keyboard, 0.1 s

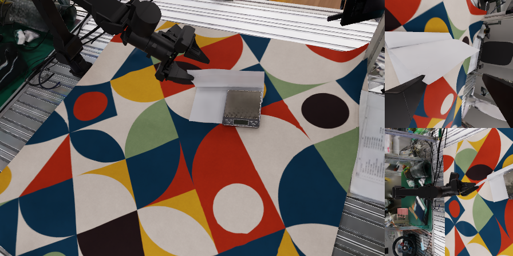R -87 542 525, 76 61 -21, 59 -79 -17, 86. Camera 689, -15 84 53, 98 18 0

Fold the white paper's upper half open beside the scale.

> d5 r3 w21 q1
